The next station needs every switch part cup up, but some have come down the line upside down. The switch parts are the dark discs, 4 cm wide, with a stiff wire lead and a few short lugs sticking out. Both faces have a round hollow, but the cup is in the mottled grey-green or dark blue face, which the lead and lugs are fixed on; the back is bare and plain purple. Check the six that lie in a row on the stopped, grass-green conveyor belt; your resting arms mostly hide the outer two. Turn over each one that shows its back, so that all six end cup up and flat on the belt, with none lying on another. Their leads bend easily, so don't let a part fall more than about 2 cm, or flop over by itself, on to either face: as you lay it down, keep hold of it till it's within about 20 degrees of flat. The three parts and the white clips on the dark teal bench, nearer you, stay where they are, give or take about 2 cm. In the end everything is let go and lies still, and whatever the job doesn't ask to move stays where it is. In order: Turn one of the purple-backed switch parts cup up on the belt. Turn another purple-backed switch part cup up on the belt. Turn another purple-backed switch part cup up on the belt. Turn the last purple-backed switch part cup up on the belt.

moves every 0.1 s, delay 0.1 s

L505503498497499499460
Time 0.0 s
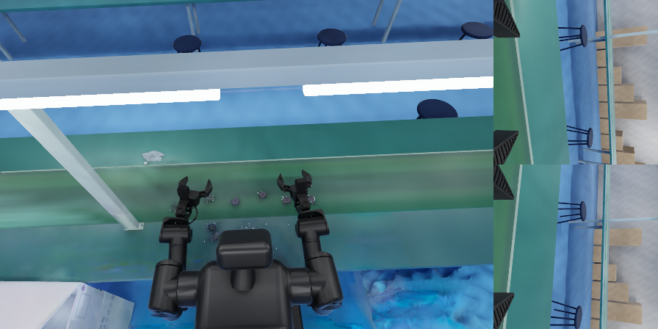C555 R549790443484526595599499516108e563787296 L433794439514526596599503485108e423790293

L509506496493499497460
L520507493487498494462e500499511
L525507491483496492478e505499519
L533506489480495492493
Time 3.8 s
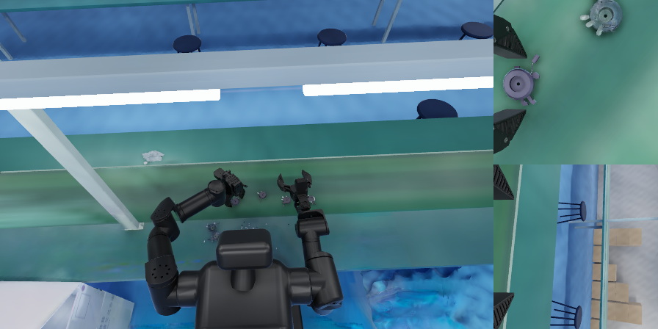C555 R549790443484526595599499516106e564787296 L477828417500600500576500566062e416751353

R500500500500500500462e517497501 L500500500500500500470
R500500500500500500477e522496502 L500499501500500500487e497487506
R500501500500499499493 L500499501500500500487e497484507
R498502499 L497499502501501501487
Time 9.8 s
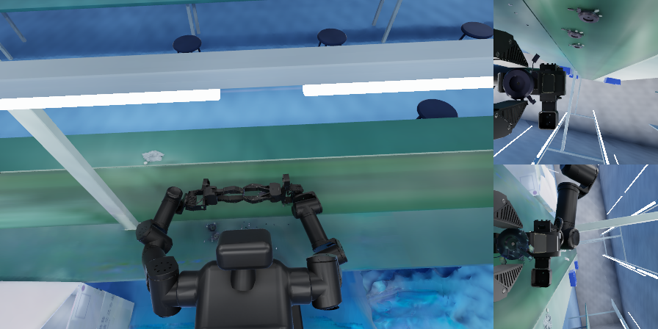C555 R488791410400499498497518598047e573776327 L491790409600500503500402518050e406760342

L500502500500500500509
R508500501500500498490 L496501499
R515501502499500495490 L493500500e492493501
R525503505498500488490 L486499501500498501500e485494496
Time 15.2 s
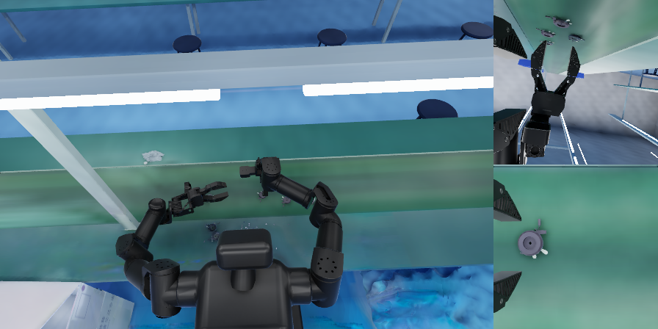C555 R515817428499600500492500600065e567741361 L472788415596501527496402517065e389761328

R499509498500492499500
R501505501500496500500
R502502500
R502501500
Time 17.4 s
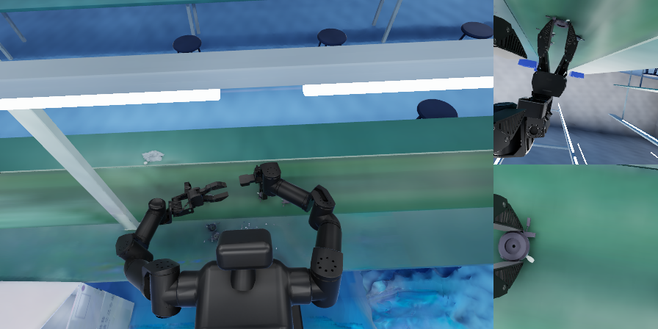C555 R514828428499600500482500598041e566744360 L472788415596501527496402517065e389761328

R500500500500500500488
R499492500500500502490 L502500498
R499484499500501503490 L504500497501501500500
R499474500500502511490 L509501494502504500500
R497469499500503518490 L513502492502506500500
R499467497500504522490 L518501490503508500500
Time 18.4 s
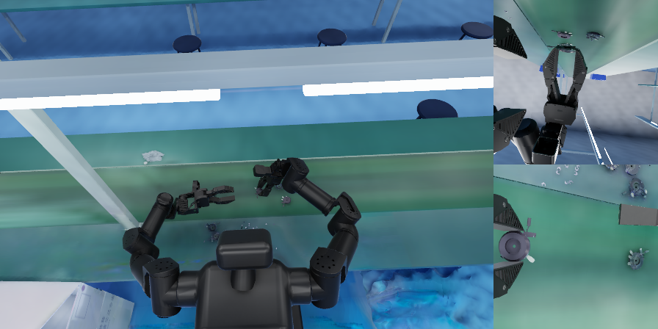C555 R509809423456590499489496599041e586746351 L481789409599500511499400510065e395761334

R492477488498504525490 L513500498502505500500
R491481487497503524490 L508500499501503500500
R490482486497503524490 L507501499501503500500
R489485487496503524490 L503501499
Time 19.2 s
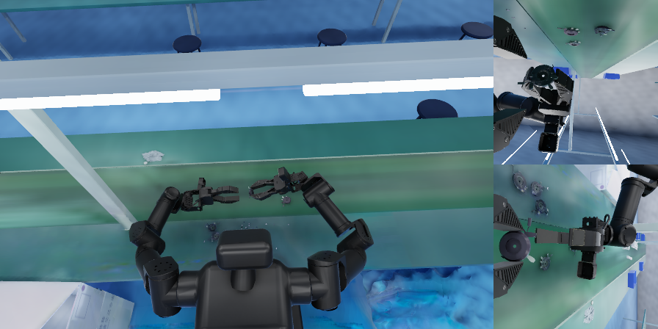C555 R498793412408539497497501600041e594760334 L486789408600500504500400506065e400759340

R484496492495502523490 L501501499e496495501
R486499495496501520490 L500502499
R488499498497501517490e472521494
R491500501497501511490
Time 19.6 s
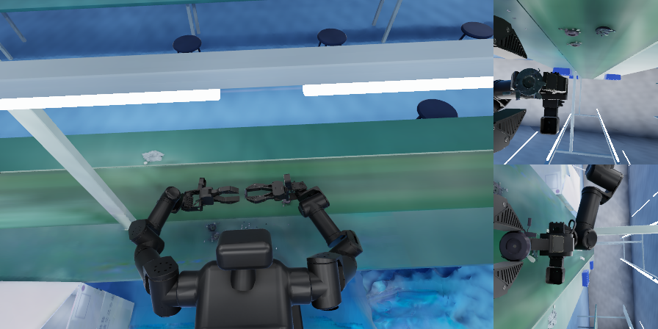C555 R491790409400509497497505600041e586769330 L487789407600500503500400506065e399758340

R494499501498501508490
R498498502500501504490
hold
R501500502
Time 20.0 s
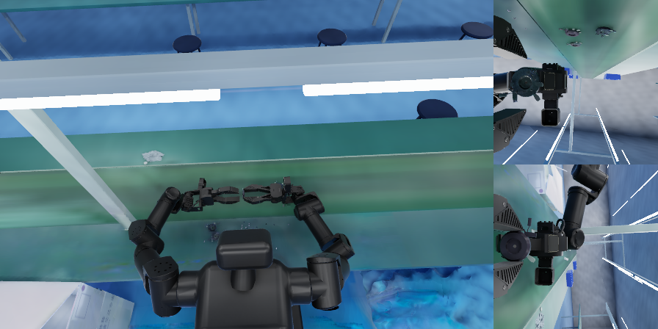C555 R489790409400500497497507600041e580772329 L487790407600500503500400507065e399758340

hold
hold
hold
hold
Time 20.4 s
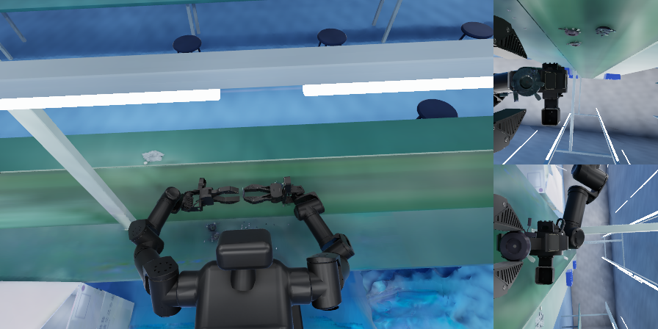C555 R489790409400499498498507600041e580772329 L487789407600500503500400507065e399758340

hold
L505500501
L510499501
L513499500
L512499500
L509501500
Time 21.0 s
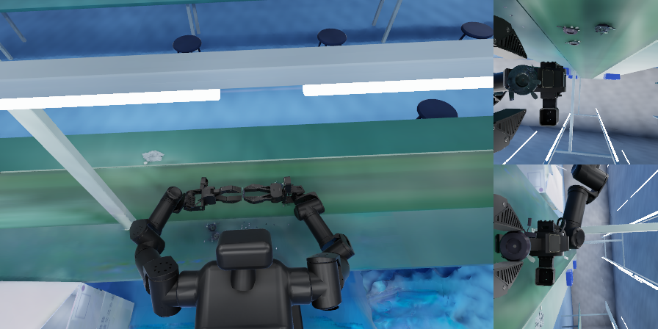C555 R489790409400500498498507600041e580772329 L490789408600500503500400506065e400758341

L507501499
L504501499
L503501499
L502501499
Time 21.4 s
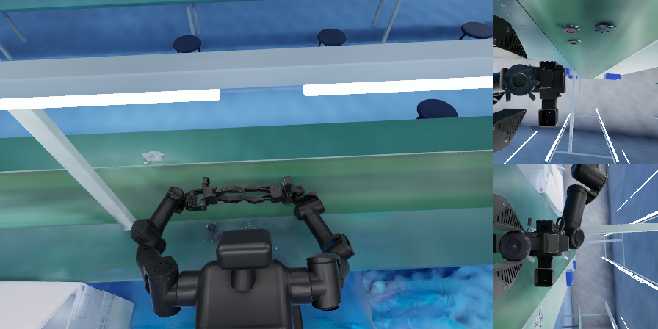C555 R489790409400500498498507600041e580772329 L491789408600500503500400506065e401759341

hold
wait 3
L501500500500500500462
L500500500500500500462
L500500500500500500470
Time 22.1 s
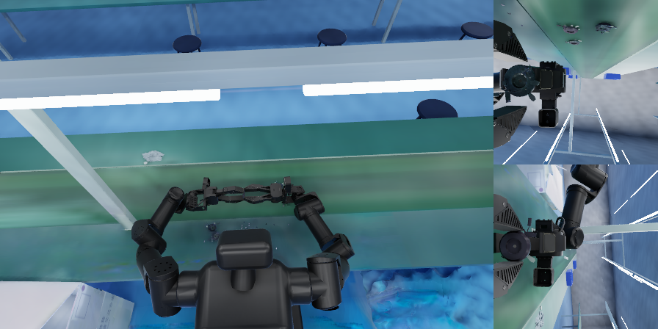C555 R489790409400500498498507600041e580772329 L492789408600500503500400507053e401759341

L500500500500500500480
L500500500500500500480
L500500500500500500480
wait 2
R500500499500500500525
R500500499500500500526
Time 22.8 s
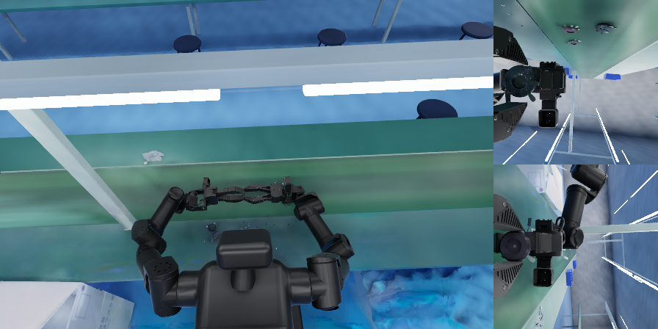C555 R489790409400499498498507600042e580772329 L492789408600500503500400507048e401759341

R500500500500500500521
R501501500499500500509
R508501500498500498500 L495500500500500501490
R515501501496500496500 L490501500500500503490
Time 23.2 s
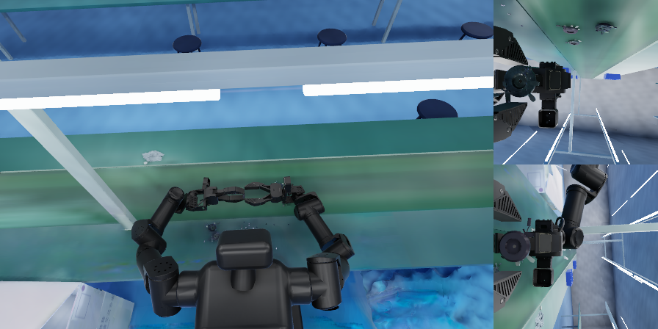C555 R489790409400500498498508600065e581772329 L492789408600500503500400507048e400759341

R522501502492501490500 L484502501500500509490
R525502503488501485500 L482502503500500513490
R529502502487502482500 L482502505501500516490
R530503503486503480500 L482505504501500519490
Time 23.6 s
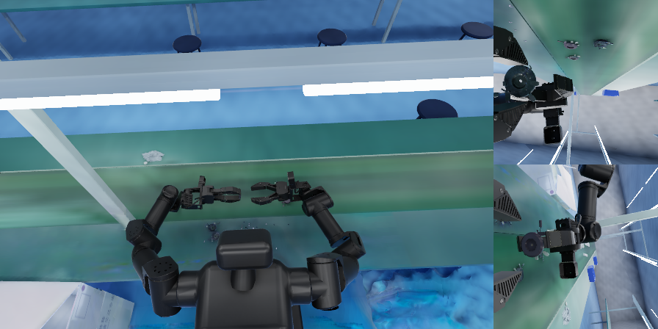C555 R498793410401516498502522597065e590766329 L486791408599515503514401507048e396756340

R531505503486504480500 L483507505501500520490
R531504505486505480500 L484509507501500521490
R531507504486506480500 L487511508501501521490
R531506506487507480500 L488512509501501520490
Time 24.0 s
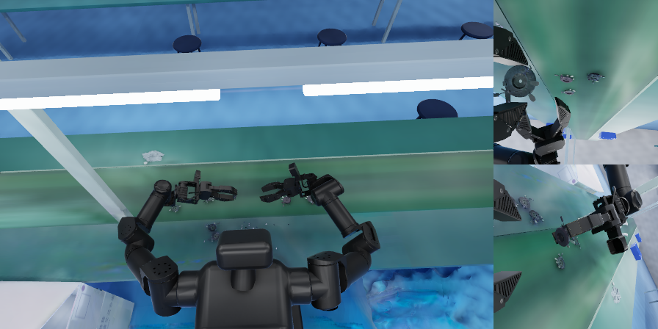C555 R511796412410543499518541590065e599756332 L480796410590543503542410507048e391750340

R530508506488508480500 L490514510500501520490
R529508506489509481500 L491515510500501521490
R528509506489510481500 L494515510501501521490
R527510506489511481500 L494515510501501520490
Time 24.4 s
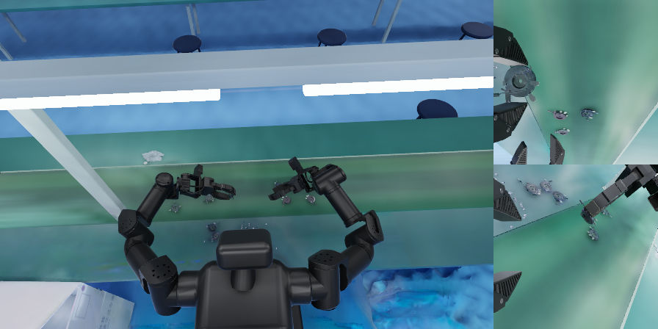C555 R524802414426567499542548577065e600748338 L475803414574568502568427506048e393745344

R525511507490512481500 L496516509500501520490
R524512507491512480500 L496516510500501520490
R521512506492513481500 L497517509500501520490
R519513506493514481500 L497517509500501521490
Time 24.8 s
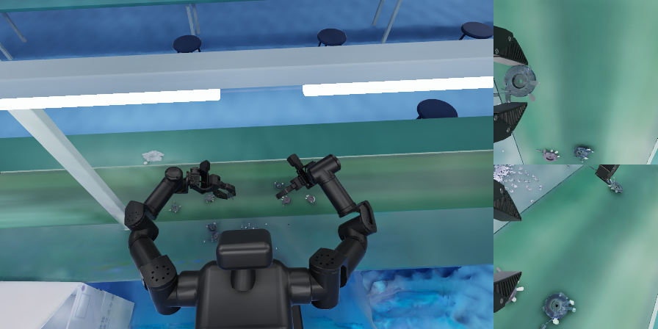C555 R536808416448585500568542560065e594744346 L473810417551586501586449505048e398742349

R521513506493515481500 L498517508500501521490
R522515506494516479500 L498517508500501520490
R519516505495518478500 L497516507500501519490
R516518503495519478500e476498514 L497514506500500518490
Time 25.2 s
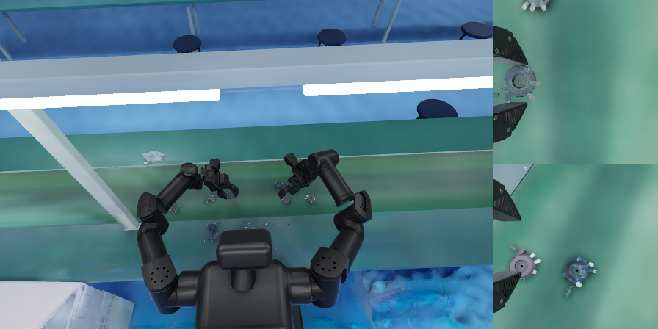C555 R543813418471596501587526543065e589736354 L473818420524597500597476504049e408740355

R512518501496518479500e480501510 L497511504500500515490
R511517500497517480500e484502507 L498509503500500513490
R507514498498512485500 L497507503500500509490
R503511497498506492500 L498505502500500506490
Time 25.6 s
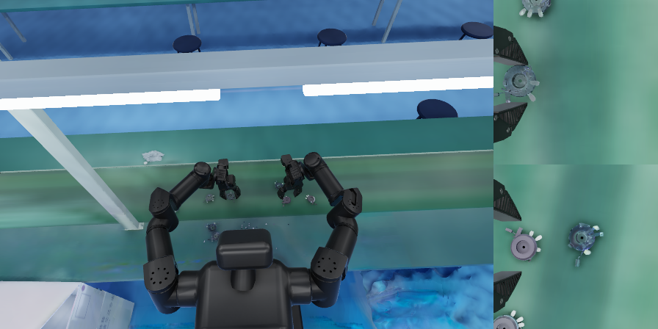C555 R547819419495600502597504522065e583737357 L472822421504600500600496503049e417739359

R500505499499503497500 L495502502500500504490
R499502499 L498500502
L498499502
L498499501
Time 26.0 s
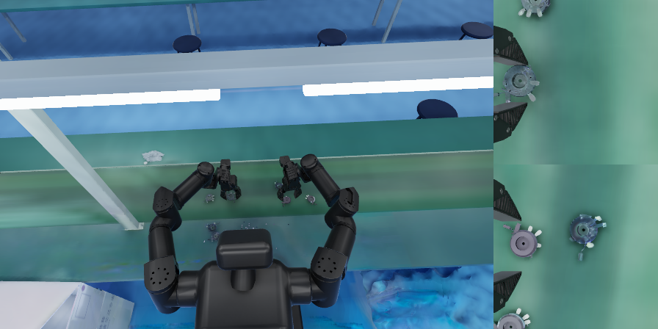C555 R547821419500600501598500518065e581737358 L472823421500600500600500503049e420739359

L497499501
L497499502
L498499501
hold
hold
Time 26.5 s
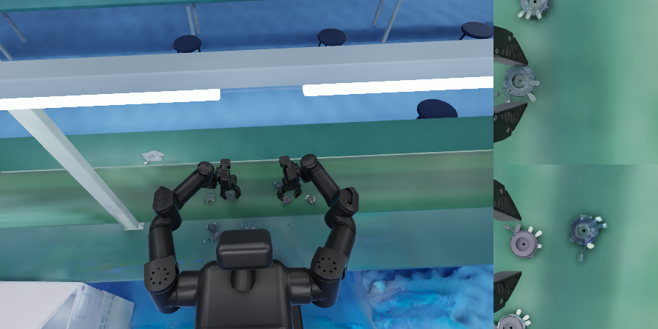C555 R547821419500600500598500518065e581738357 L472823421500600500600500503049e420739359

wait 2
R499506500500502500500 L499505501
R498513501500504500500 L499510501
R498516501500504500500 L501513500
R498514501 L502513498
R499510501 L501510497
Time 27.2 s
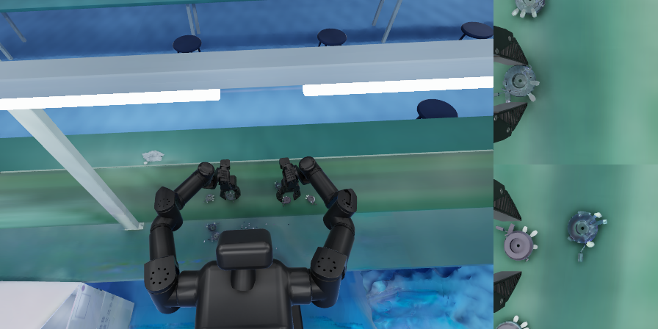C555 R547826419500600500599500514065e580739357 L471826422500600500600500504049e421740359

R500506500 L501508498
R501503500 L502505498
L502503497
L502502497
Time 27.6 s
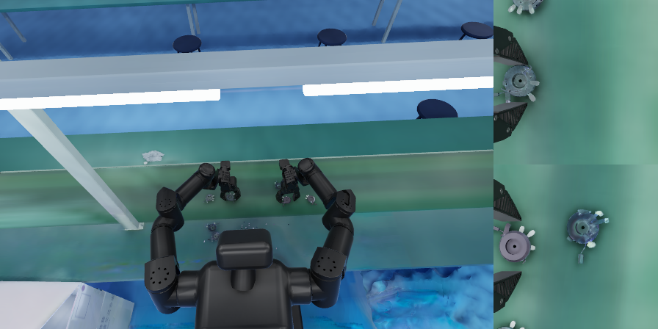C555 R546828419500600500599500513065e579740357 L471828422500600500600500504049e423740359

L501502498
hold
hold
L501501498
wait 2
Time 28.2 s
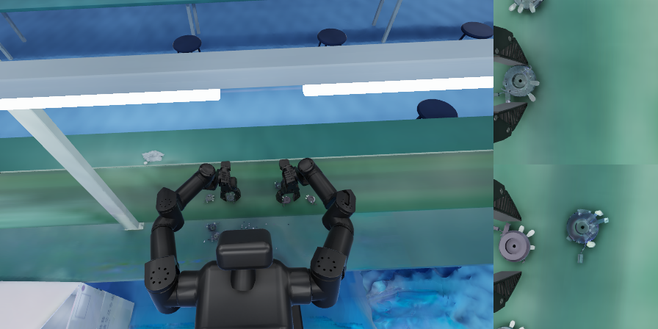C555 R546828419500600500599500513065e579740357 L471829422500600500600500503049e423740359

hold
hold
R500500501500500500462 L500500500500500500517
R500500501500500500462 L500500501500500500517
R500499500500500500470 L500500500500500500515
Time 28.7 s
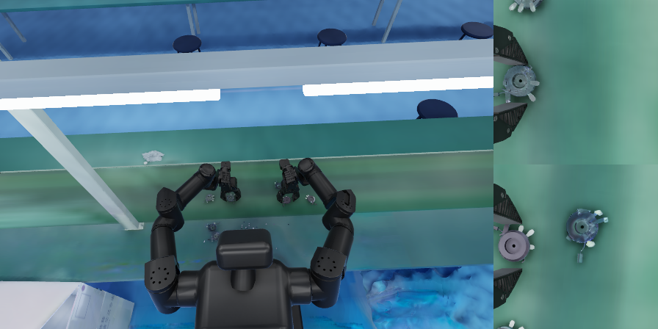C555 R546828419500600501599500513049e579740357 L471829422500600500600500503054e423741359

R501501499500500499487 L500499500500500500507
R500501499500500500487 L501499500
R500501500500500500487
R500494499500501501490 L500492501500501498500
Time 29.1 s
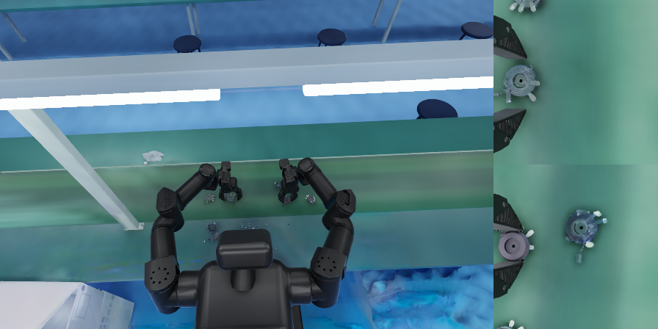C555 R546828419500600501599500513041e580740357 L472829422499600500600501503065e422740359

R499488499500501502490 L500485500501502496500
R495479500500502509490e515489497 L500477501502507490500
R492474500500503514490e520488495 L502474499502512485500
R492471501500505516490 L499472499503514483500
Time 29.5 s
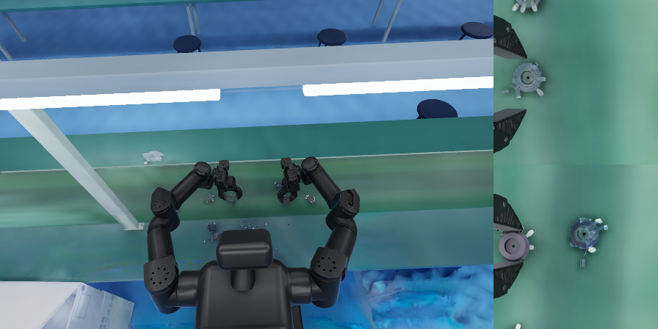C555 R545823418492600500599508511041e583739356 L472823421510599500599490496065e417739359

R485471499499505519490 L499473498504515482500
R480472497498505521490 L500473497506515481500
R479473496498506521490 L501473496507514481500
R476476496497505520490 L502475494507514481500
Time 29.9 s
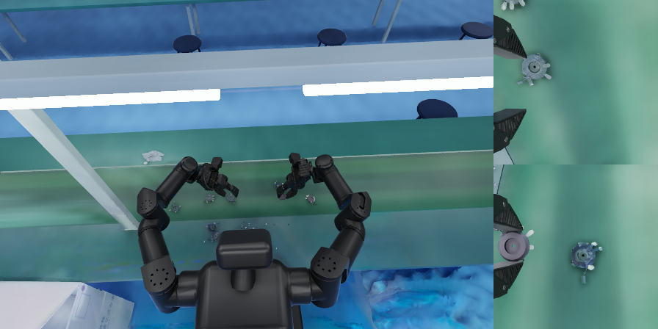C555 R538812417465594499594535503041e590737353 L473813420537593502590465473065e407735357

R473478495497505520490 L504478491508514481500
R470479495497505520490 L504480490509514481500
R471481494496505520490 L504482490510513481500
R469482494496504520490 L505484490511512481500
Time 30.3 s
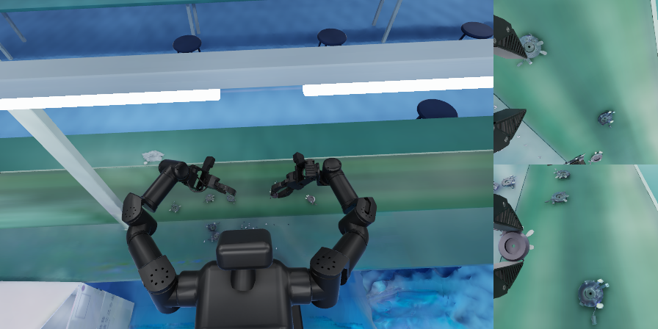C555 R526803415440580499580560495041e594739349 L474803417562579503570447452065e396735351

R468484494496504520490 L505486489511511482500
R467486494495504521490 L505489488512511482500
R466487493495503521490e496511497 L506490488513510482500
R467488493495503520490e492512498 L506494489513508482500
